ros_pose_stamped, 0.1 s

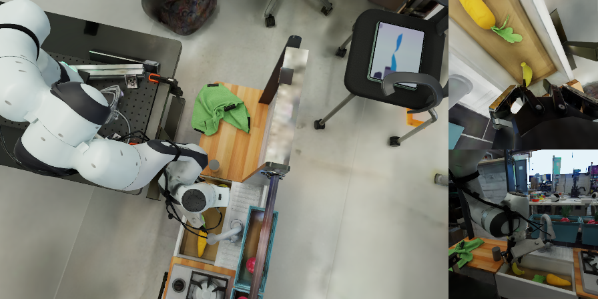R 574 -186 -12, 7 18 -98, -83 56 4, 47. Camera 643 -250 1227, -5 19 -98, 96 26 0
pose: {position: {x: 0.5738, y: -0.1858, z: -0.0123}, orientation: {x: -0.466, y: 0.880, z: 0.062, w: 0.071}}
gripper: {position: 0.0470}

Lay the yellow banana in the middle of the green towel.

pose: {position: {x: 0.5857, y: -0.1866, z: -0.0536}, orientation: {x: -0.472, y: 0.875, z: 0.057, w: 0.095}}
gripper: {position: 0.0471}
